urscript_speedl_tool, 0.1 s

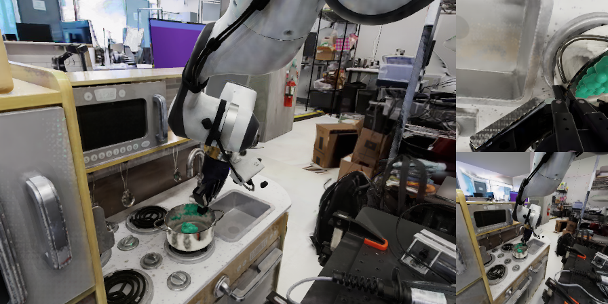R -52 416 638, -25 97 2, -43 -10 -90, 6. Camera 492, 2 36 93, 100 -4 0

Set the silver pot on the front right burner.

speedl(in_tool([0.006, 0.002, 0.028, 0.00, 0.00, 0.00]), a=5)
rq_move(255)
